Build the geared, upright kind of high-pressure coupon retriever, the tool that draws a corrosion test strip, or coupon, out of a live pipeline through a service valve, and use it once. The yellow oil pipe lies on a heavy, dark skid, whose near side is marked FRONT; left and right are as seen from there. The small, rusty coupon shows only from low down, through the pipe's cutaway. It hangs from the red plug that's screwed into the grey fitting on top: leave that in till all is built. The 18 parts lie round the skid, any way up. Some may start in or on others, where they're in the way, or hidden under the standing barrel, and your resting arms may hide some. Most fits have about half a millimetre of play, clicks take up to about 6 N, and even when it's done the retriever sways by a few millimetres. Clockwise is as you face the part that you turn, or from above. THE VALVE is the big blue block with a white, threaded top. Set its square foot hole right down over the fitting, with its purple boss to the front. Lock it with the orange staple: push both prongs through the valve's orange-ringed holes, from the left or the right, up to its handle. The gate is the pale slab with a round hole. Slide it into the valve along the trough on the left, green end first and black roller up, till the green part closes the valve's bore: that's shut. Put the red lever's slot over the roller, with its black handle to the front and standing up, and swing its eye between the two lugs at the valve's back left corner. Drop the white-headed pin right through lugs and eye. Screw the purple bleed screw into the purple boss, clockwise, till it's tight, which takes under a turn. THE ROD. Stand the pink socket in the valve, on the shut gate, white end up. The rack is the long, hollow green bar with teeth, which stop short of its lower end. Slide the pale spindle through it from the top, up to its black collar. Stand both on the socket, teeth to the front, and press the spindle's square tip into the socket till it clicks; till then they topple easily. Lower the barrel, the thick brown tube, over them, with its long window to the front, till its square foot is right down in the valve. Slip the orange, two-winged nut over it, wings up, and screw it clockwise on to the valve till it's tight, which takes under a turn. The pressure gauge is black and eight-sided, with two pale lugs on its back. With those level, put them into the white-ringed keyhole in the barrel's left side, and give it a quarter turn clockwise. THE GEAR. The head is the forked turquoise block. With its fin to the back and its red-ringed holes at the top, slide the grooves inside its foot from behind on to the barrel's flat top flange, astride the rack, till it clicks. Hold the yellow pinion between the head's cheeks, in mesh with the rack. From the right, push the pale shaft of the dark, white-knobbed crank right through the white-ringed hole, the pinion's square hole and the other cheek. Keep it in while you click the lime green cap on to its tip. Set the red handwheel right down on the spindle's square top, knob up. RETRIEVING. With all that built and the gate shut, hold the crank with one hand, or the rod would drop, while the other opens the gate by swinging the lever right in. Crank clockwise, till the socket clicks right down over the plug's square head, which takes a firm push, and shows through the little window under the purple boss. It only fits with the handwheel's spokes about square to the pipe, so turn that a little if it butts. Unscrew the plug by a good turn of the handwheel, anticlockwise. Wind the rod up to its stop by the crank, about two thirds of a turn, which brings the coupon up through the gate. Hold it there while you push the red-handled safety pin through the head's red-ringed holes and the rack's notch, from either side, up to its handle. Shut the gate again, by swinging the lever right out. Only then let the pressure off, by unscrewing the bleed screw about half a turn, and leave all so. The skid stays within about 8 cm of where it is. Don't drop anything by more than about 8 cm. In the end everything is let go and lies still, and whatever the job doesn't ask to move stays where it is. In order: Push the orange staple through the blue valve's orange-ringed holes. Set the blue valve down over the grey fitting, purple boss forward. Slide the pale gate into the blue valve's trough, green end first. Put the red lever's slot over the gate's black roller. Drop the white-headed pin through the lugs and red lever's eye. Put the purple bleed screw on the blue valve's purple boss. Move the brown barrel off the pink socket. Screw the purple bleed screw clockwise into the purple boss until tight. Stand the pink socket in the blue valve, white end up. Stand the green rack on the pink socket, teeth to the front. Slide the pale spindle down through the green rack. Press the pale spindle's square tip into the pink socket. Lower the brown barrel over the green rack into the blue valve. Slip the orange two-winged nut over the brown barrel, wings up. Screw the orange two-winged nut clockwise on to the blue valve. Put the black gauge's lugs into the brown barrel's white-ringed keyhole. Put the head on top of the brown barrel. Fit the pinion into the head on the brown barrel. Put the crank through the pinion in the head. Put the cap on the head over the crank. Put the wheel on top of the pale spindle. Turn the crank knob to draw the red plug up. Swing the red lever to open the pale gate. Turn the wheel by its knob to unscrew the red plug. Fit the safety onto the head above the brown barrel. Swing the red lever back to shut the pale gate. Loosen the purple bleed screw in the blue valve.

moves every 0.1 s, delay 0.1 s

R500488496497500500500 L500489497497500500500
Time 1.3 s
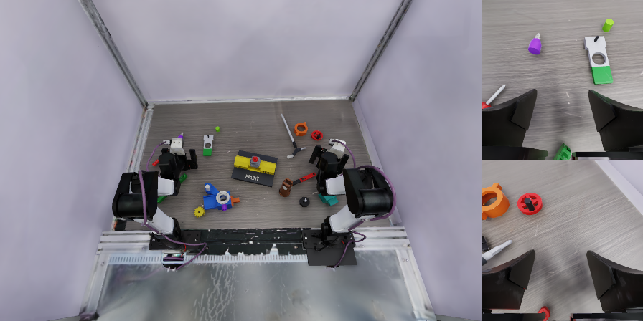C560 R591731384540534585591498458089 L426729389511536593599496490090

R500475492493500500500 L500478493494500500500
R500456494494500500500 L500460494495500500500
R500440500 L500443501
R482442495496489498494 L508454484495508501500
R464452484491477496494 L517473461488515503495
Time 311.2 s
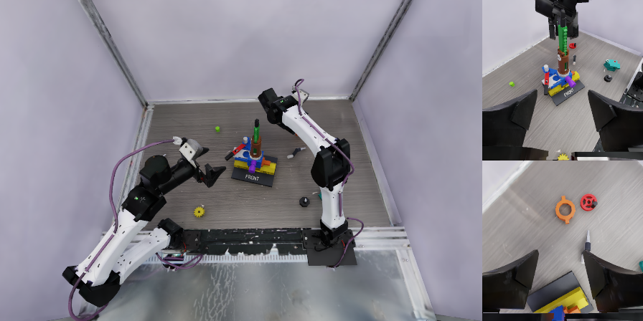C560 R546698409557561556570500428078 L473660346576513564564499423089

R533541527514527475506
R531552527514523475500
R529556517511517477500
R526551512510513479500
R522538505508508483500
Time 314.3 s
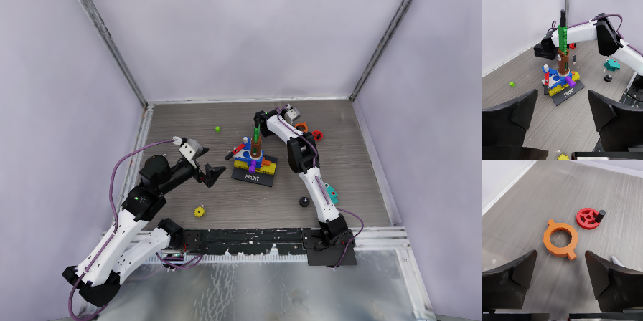C560 R562731424589525539541498409084 L473660346576513564564499423089

R505503508
R506504507501499500500
R506504507
R506504507
R505503508
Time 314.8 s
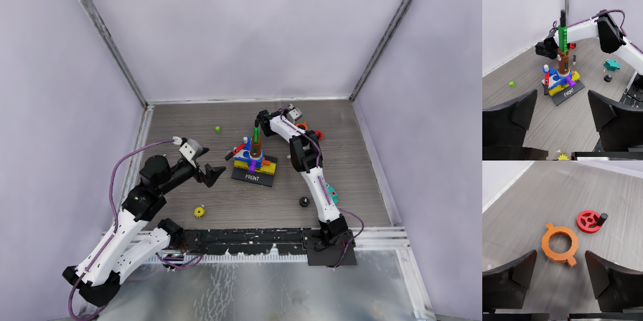C560 R564732425589525539541498409084 L473660346576513564564499423089

R505503508
R506503507
R506503507
R507503506
R507503506
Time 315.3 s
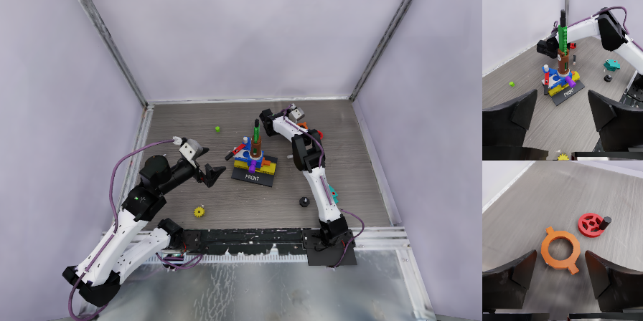C560 R567733427589525539541498409084 L473660346576513564564499423089

R504503504
R501502504
R498501504
R498501503
R498501502
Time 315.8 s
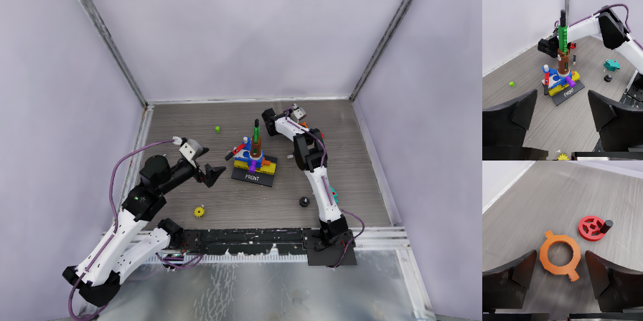C560 R569734427589524540541499409084 L473660346576513564564499423089

R498501502
R498501501
hold
hold
hold
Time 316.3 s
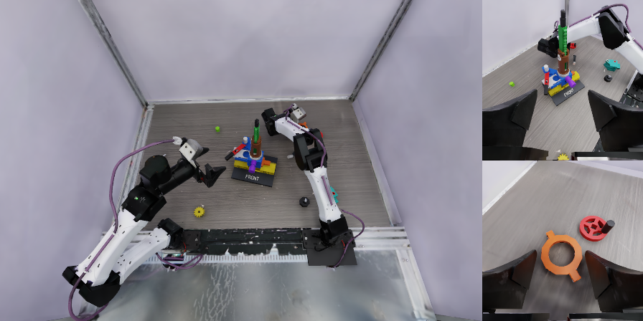C560 R569734428588524540541499409084 L473660346576513564564499423089

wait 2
R500502500
R500503500
R500505500500500500494
R500506499499500500494
R500506499499500500460
R500505499499500500460
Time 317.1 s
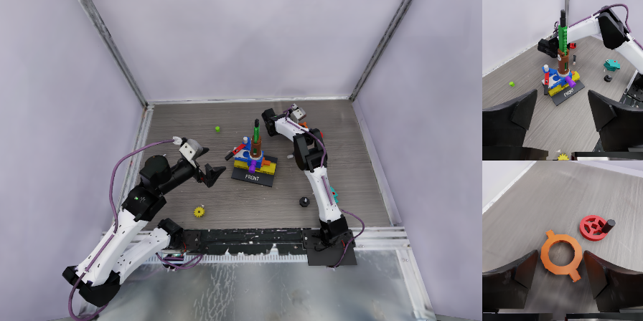C560 R569735428588524540542499409074 L473660346576513564564499423089

R500505499499500500460
R500505499499500500460
R500505500499500500460
R500505499499500500460
R501496499
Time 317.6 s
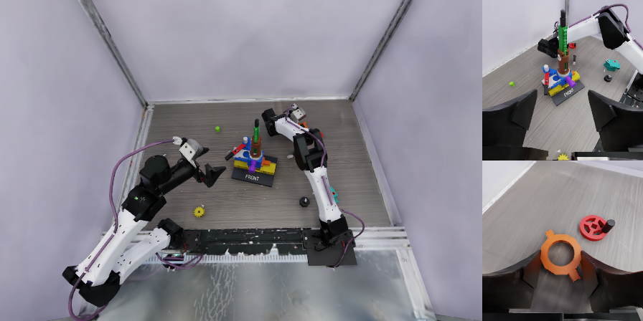C560 R569735428588524540542499409064 L473660346576513564564499423089

R501487498498500499490
R501478498499500500490
R500469499
R494454502502495501490
R488441504504490501490
R484434500504484501490
R480432498504480501490
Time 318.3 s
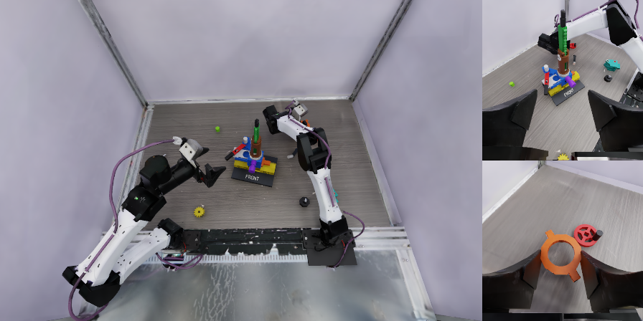C560 R570725425587524543545495411064 L473660346576513564564499423089

R471434496502474501490
R464438494501470501490
R460439492500465501490
R458438490500462501490
R456436489501460501490
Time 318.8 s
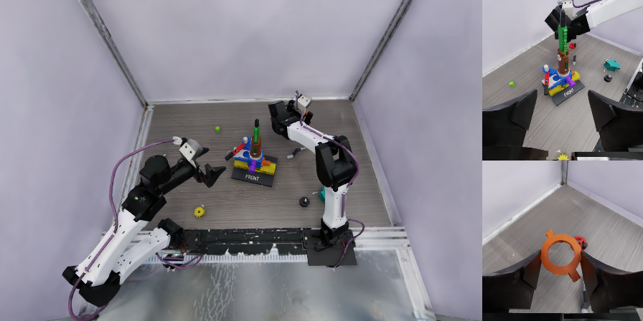C560 R564703419574524562565496424064 L473660346576513564564499423089

R453436488502458500490
R450440485501455500490
R447444483500453499490
R446448480499451499490
R444452476498450499490
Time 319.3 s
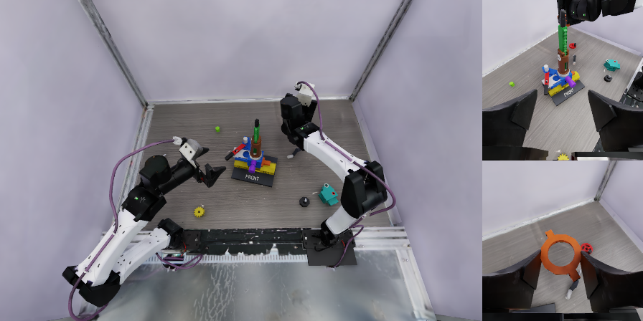C560 R551675410535523591593498464064 L473660346576513564564499423089

R443458473497449498490
R442459471497449498490
R441456470499449499490
R443450469500449500490
R446449467501449501490
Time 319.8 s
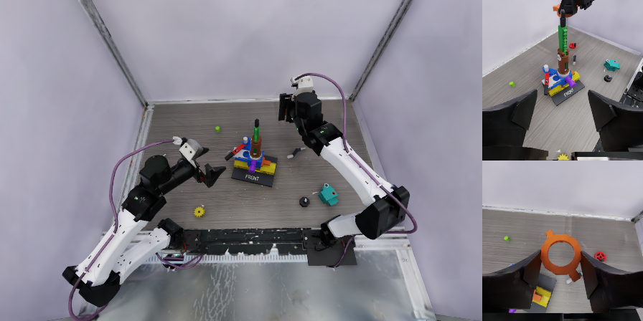C560 R536660399485527595599497516064 L473660346576513564564499423089

R447450465502449501490
R450455463502449501490
R450460461502449501490
R450466462502450501490
R451473466501451501490
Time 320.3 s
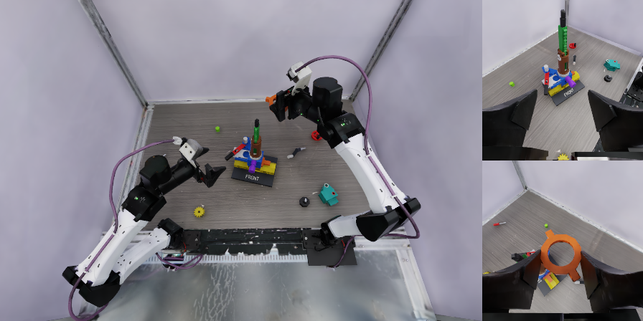C560 R523643388443525579581497559064 L473660346576513564564499423089

R454484469501453500490
R458490471501456501490
R463500474500461501490
R467506477500465502490
R475505484500474502490
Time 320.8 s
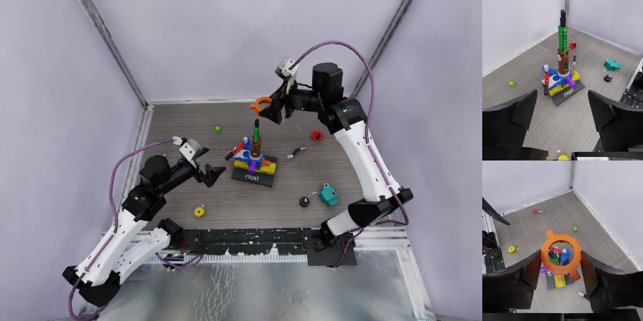C560 R510637377413525542542497591064 L473660346576513564564499423089

R482501490501482503490
R488495494502488503490
R490492497502491504490
R491492498502492503490
R491493499502493503490
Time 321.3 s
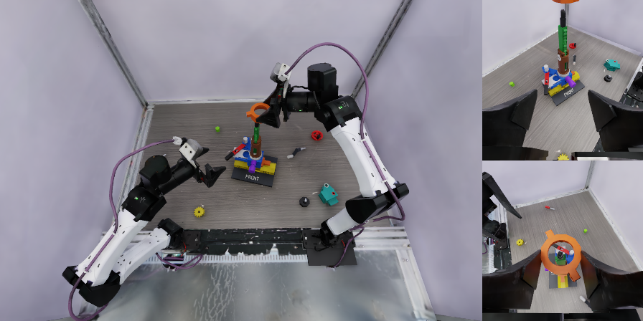C560 R507639373408526530530498595064 L473660346576513564564499423089

R492494500502494503490
R494497500501496502490
R497498501501497502490
R498497502
R499496502
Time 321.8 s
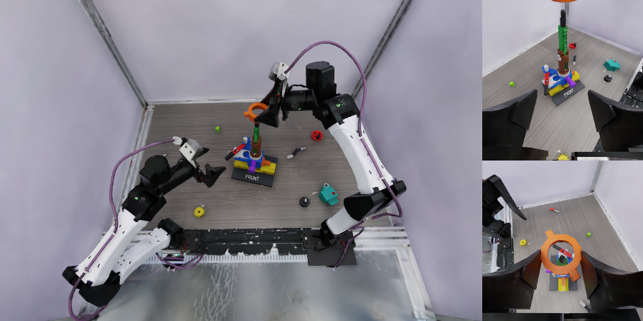C560 R505639373406524525525499597064 L473660346576513564564499423089

R499497501
R500498501
hold
hold
hold
